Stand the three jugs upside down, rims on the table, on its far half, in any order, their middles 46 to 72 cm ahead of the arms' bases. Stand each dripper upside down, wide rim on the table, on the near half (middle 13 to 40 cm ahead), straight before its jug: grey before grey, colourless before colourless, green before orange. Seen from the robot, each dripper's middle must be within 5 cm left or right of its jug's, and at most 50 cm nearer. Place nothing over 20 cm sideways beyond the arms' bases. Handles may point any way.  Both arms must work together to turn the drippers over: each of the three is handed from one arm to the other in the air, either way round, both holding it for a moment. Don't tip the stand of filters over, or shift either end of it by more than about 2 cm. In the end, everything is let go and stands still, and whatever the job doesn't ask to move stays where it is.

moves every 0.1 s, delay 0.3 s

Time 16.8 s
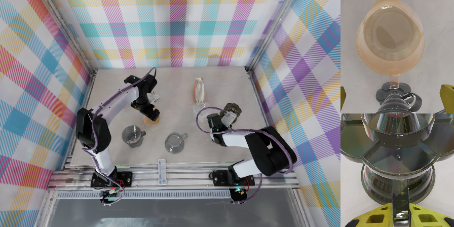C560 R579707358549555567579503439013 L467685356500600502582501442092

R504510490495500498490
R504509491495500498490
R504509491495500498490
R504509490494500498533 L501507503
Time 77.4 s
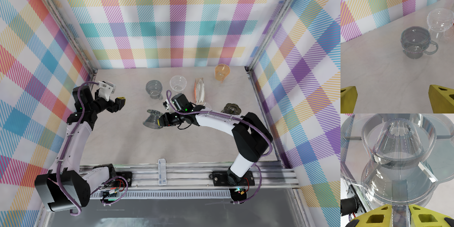C560 R484691343426567509561561550013 L431657369533552579589511456070

R504494527550496487490 L508506487491499492500
R505495527541499490490 L508501491494499491500
R504501528530503495490 L509499493495499491500
R502507526523505498490 L509497494496499491500
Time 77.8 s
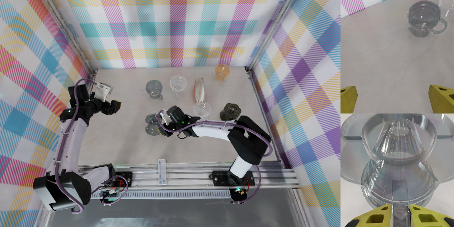C560 R485700341435571527558523578013 L428660364527564572590509458070

R500512525518505500490 L509496494497499491500
R501517522515506500490 L509495495497499491500
R503516519512506498490 L509494496498499491500
R506515516509506496490 L508493497499499492500
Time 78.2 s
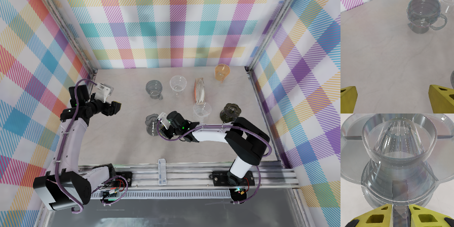C560 R485702343436568535556510582013 L428661364527565571590508458070

R508513514508507495490 L507493498500499493500
R510513513507507494490 L505494499500500495500
R511512512506507494490 L504495499
R511512512506507494490 L502496499
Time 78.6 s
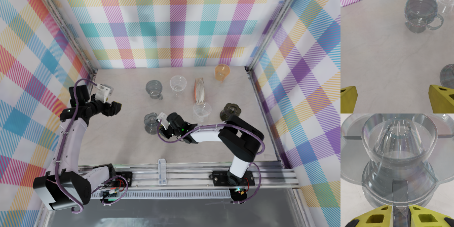C560 R483704345433564539555507583013 L429661363529566569591503458070

R511512512506507494490 L501498500
R511512512506507494490
R512512510505507493533
R512512508503506493533
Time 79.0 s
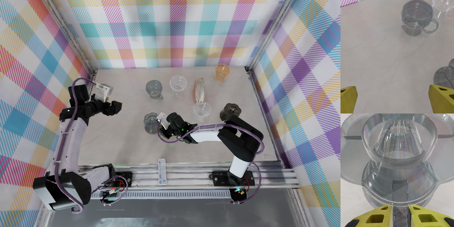C560 R483704345433563539555507583013 L430660363532565569591499459070

R517511502501505493525
R516500498501503495500
R521482494502503498500
R527466490502504499500
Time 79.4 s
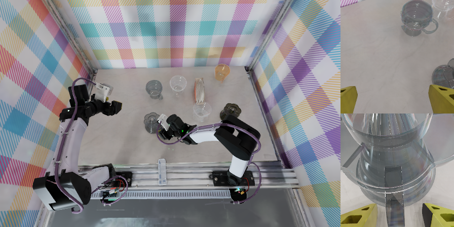C560 R486710345439568542558502581045 L430660362532565569591499459070

R527458498501509499500
R518450513501513500500
R518459528496521494513
R520466538490528488513
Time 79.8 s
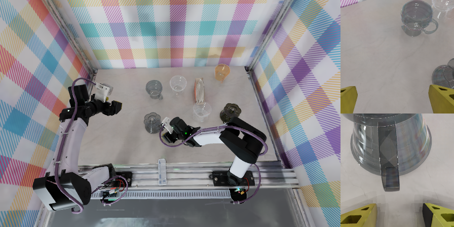C560 R493710341443572541559501581045 L430660362532565569591499459070

R528457546488536484507
R538456545486540480500
R552463535485542476500
R563469527485543474500
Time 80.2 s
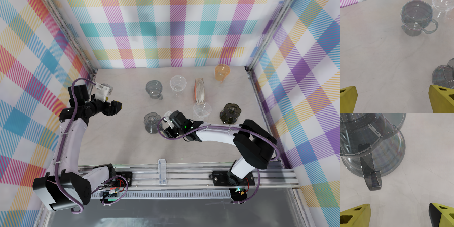C560 R497698349459579545574500567057 L430660362532565569591499459070

R571481518486542472500
R575488514488541471500
R573489508491538471500
R568484506494535472500
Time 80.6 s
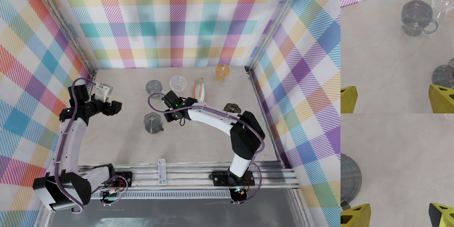C560 R506689362493590542593491535057 L430660362532565569591499459070

R554477503497527478500
R542472502500520483500
R530476499501513489500
R521482499501508492500
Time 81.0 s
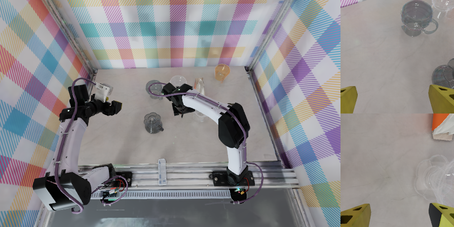C560 R520690366524592531596472509057 L430660362532565569591499459070

R516486500501505494500
R513487502502504496500
R511485504503504497500
R510484504504503497500
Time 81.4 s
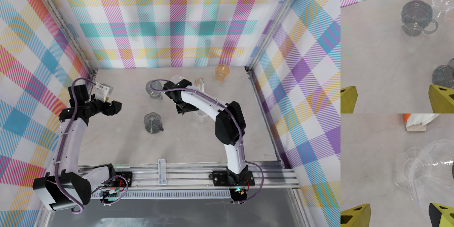C560 R526688366535590525593464500057 L430660362532565569591499459070

R510484504504503497500
R510484505504503497500
R509486504503503498500
R507489503503502499500
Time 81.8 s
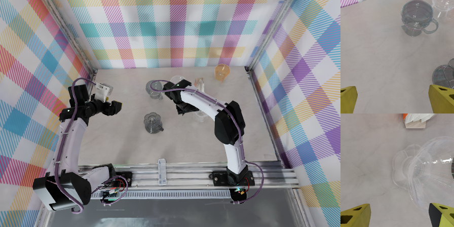C560 R527688365536590524593463500057 L430660362532565569591500459070

R504493500
R501495499
R500496499
R499496499
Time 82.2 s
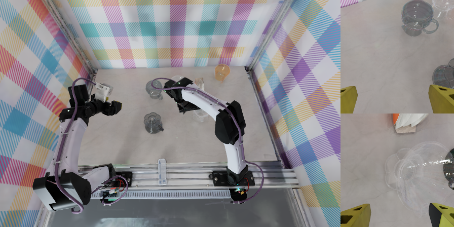C560 R529686366539589525592461496057 L430660362532565569591500459070

R499496500
R499497500
R499497500
R499497500
R499498500
hold
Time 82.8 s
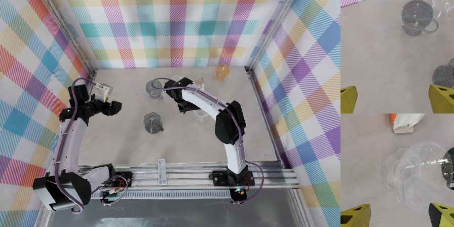C560 R529686366539588526592460496057 L430660362532565569591500459070

hold
R499502500
R499502500
hold
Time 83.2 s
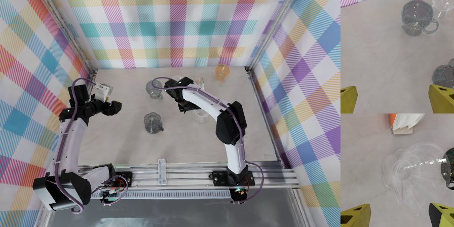C560 R529684366539588526592461496057 L430660362532565569591500459070

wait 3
R501507502
R503513504
R507523509
R510530515501499501500
R514534516
R514535514501498501500
R507522512502498502500
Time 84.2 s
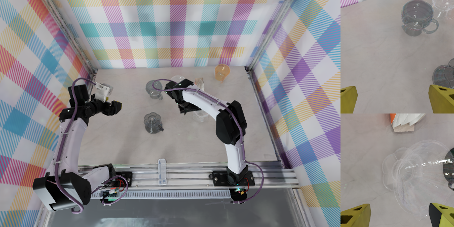C560 R531689367540588525592460496057 L430660362532565569591500459070

R500508511503498502500
R496500509503498503500
R497499506
R498499504
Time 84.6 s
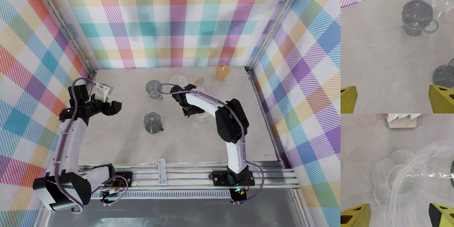C560 R536699369540588524591459496057 L430660362532565569591500459070

R499499503
R499499503501499501460
R500499503501500501460
R500499502500500500461
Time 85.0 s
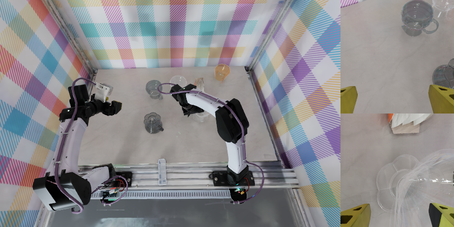C560 R535699370539588526592460497057 L430660362532565569591500459070

R501500501500500500481
R500500500500500500495
R499501500500500500495
R499501500500500500495
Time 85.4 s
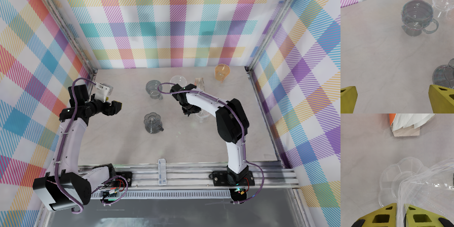C560 R535698370539588527592460497006 L430660362532565569591500459070

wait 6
R500493499 L503501501501500498500
R500484498499501500495 L507503502501500495500
R498469498499501501495 L516504505501499488500
R497455498500502503495 L524506507500498481500
R492462497504504508495 L536508507497498472500
R489475493507507513495 L543507507496498465500
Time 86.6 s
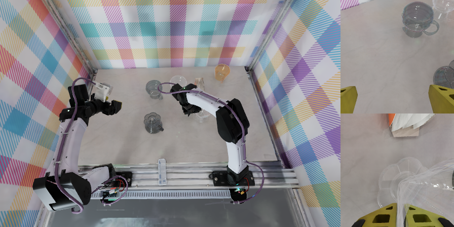C560 R535697371538588527592461497005 L430659363532563571591500459070

R482481491511511523495 L547506505494499461500
R475484493516514530495 L549506503492500459500
R466481496519515538495 L549504498489501458500
R458476499521515543495 L550503495487503458500
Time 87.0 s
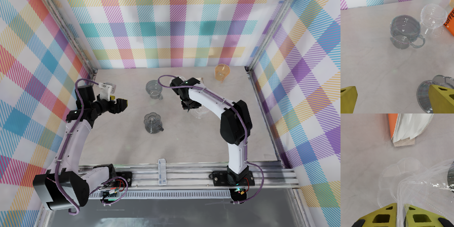C560 R533688371531590530595470492005 L439661366543555572590481461070

R454470500521514547495 L549504490484505459500
R453466499520513549495 L548505486482507461500
R455462497519511551495 L546505480479509462500
R455457495518510552495 L544505476477511464500
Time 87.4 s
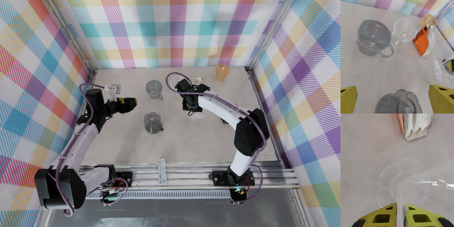C560 R527683367504590543597508475005 L454662365563539567574443464070

R457452492516507553495 L542505471475512466500
R458446490515504554495 L540506467474514468500
R464447487513501551495 L538506461472516470500
R469448485512499548495 L535506458471517472500
